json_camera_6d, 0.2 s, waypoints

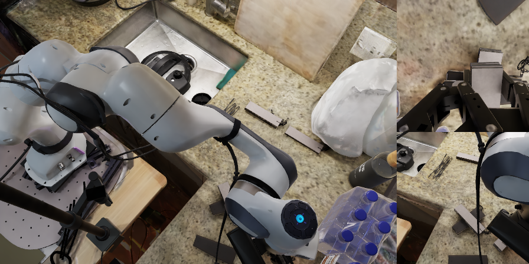R 179 311 875, -1 46 89, -46 -79 40, 35. Camera 1157, 0 -41 -91
{"arm": {"position": [0.179, 0.311, 0.875], "rotation": [-0.886, 0.409, -0.218, -0.464, -0.790, 0.401], "gripper": 0.035}}

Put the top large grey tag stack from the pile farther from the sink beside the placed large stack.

{"arm": {"position": [0.173, 0.305, 0.872], "rotation": [-0.886, 0.407, -0.221, -0.463, -0.795, 0.393], "gripper": 0.000}}
